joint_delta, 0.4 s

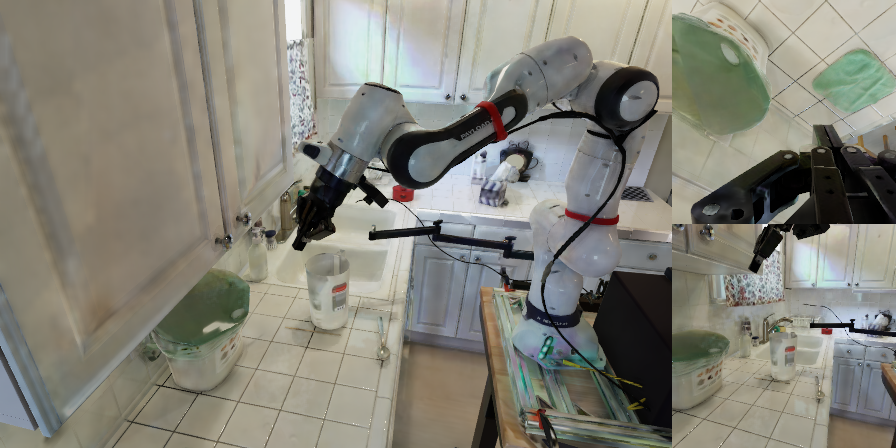R joints 14 -8 7 -123 3 144 -23, 590 227 455, 44 17 -88, -62 77 -16, 4. Camera 375 924 856, 17 -88 -44, -98 -19 0

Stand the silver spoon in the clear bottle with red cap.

R496479499428424460443514
